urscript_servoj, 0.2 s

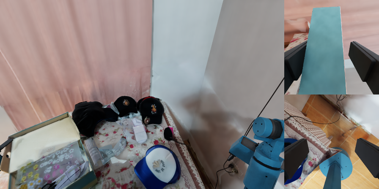R joints 135 -107 92 115 -27 -143 -152, 388 -421 218, 26 0 -97, -66 -73 -17, 72. L joints -105 -68 32 -56 -93 73 16, 540 742 161, 98 -21 4, -6 -12 99, 54. Torso joints 274. Base. Camera 55 -1 804, 84 1 -54, 0 -100 -1
servoj([2.3555, -1.8710, 1.6015, 2.0155, -0.4735, -2.4983, -2.6543]) # right
rq_move(0) # right
servoj([-1.8341, -1.1942, 0.5545, -0.9781, -1.6182, 1.2763, 0.2872]) # left
rq_move(62) # left
set_torso([0.274])
set_base([0.000, 0.000, 0.0000])

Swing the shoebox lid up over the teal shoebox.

servoj([-1.8377, -1.2112, 0.5022, -1.0029, -1.7012, 1.3491, 0.4798]) # left
rq_move(59) # left
set_base([0.000, 0.000, 0.0006])
